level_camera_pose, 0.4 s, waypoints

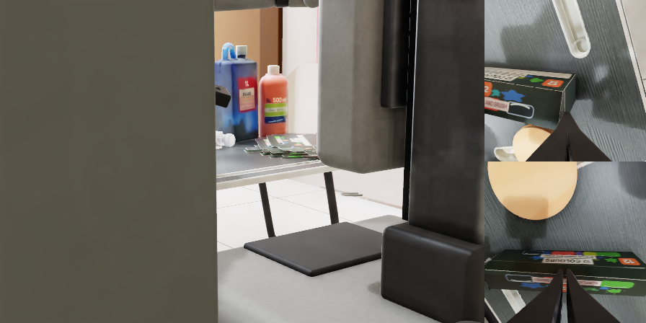R -147 179 1227, -15 98 -9, -28 4 96, 3. L -123 194 1144, 6 94 34, 26 31 -91, 0. Camera 247, 0 18 98, 100 0 0
R463545557485598491472504596003 L469549536506594534526531409000

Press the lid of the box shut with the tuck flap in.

R465545557485598491472504596005
